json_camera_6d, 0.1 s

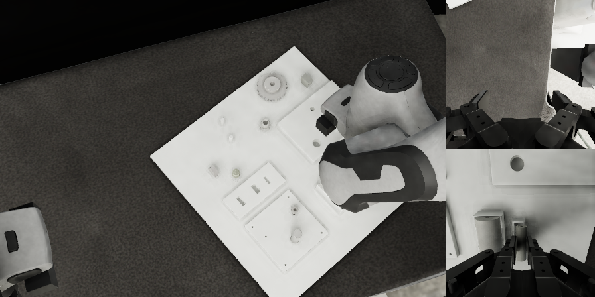R 249 46 1038, 8 45 89, 76 -60 23, 14. L -253 178 706, 3 38 92, 33 87 -37, 85. Camera 1033, 0 -36 -93
{"right": {"position": [0.249, 0.046, 1.038], "rotation": [-0.640, -0.662, 0.391, 0.764, -0.602, 0.233], "gripper": 0.014}, "left": {"position": [-0.253, 0.178, 0.706], "rotation": [0.943, -0.319, 0.100, 0.333, 0.868, -0.368], "gripper": 0.085}}

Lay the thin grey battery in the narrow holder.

{"right": {"position": [0.248, 0.050, 1.035], "rotation": [-0.643, -0.666, 0.379, 0.763, -0.604, 0.232], "gripper": 0.000}, "left": {"position": [-0.253, 0.178, 0.706], "rotation": [0.943, -0.319, 0.100, 0.333, 0.868, -0.368], "gripper": 0.085}}
